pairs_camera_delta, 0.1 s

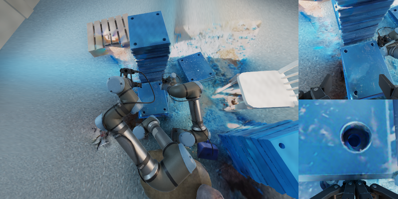R 231 -237 1354, -25 20 95, -16 -97 17, 1. L -125 -123 666, 8 -21 97, 99 9 -7, 88. Camera 1317, -6 -30 -95

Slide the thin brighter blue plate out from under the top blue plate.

R: position x=-16 y=+1 z=+1 rotation rx=+0.5 ry=-1.4 rz=-0.6 grip=-1
